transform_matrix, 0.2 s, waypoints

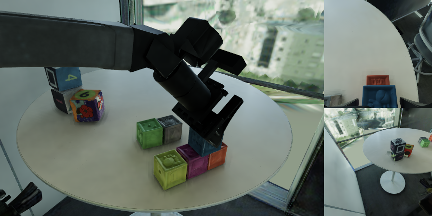R 526 -276 92, 62 -32 -72, -46 -89 0, 74. Camera 149 -409 374, 73 48 -49, 56 -83 2
matrix: 0.635 -0.463 0.618 0.526 -0.333 -0.886 -0.322 -0.276 0.697 -0.001 -0.717 0.092; gripper: 0.074

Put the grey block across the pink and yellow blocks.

matrix: 0.637 -0.471 0.611 0.522 -0.341 -0.882 -0.325 -0.273 0.692 -0.001 -0.722 0.105
